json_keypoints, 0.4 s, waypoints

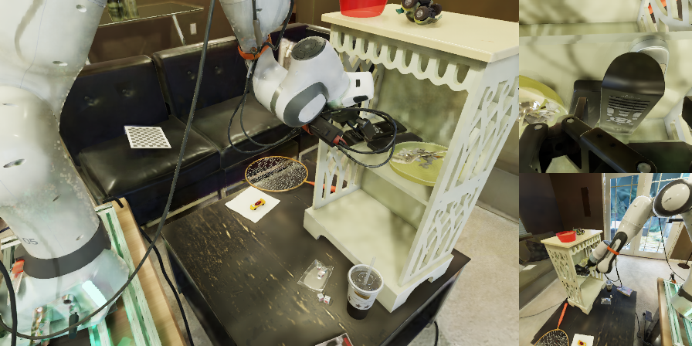R 721 56 458, 63 8 -77, -3 100 8, 84. Camera 92 -491 894, 40 70 -58, 86 -51 -3
{"arm": {"points": [645.8, 45.7, 551.4, 722.6, 3.8, 454.2, 719.4, 107.6, 462.8]}}

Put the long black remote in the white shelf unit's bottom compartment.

{"arm": {"points": [663.0, 43.9, 539.2, 739.7, 23.0, 443.8, 736.3, 86.7, 448.5]}}
